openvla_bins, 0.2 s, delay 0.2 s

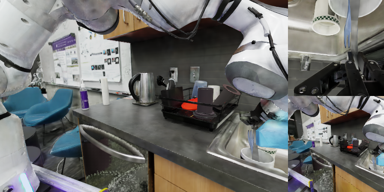R 376 99 467, 31 47 82, -93 -4 37, 15. Camera 394, -3 -98 -19

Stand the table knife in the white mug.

128 128 127 127 128 129 112
